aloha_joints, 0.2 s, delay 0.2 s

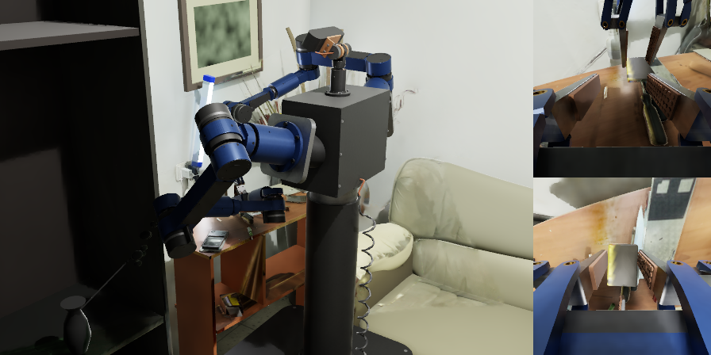R joints 2 74 -78 -84 -74 -86, 425 -100 64, 0 0 -100, -31 -95 0, 40. L joints 47 92 -91 27 77 -99, 375 -48 67, 80 -39 -45, -43 -90 0, 58. Camera -809 1382 844, 55 -76 -34, -81 -59 0
[0.816, 1.612, -1.595, 0.471, 1.339, -1.729, 0.77, 0.029, 1.296, -1.355, -1.469, -1.287, -1.506, 0.53]

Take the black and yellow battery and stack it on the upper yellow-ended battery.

[0.816, 1.621, -1.592, 0.470, 1.344, -1.725, 0.79, 0.049, 1.393, -1.251, -1.449, -1.298, -1.385, 0.00]
